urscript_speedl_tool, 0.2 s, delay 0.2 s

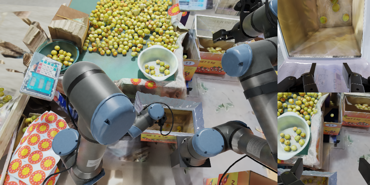R 381 498 547, -1 86 52, 100 0 1, 88. L 53 996 383, -15 96 25, -18 22 -96, 45. Camera 1333, 2 87 50, 100 -2 0

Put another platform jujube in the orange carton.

speedl(in_tool([0.000, 0.000, 0.000, 0.00, 0.00, 0.00]), a=5) # right
rq_move(0) # right
speedl(in_tool([-0.211, -0.071, 0.273, -0.01, -0.41, 0.38]), a=5) # left
rq_move(122) # left
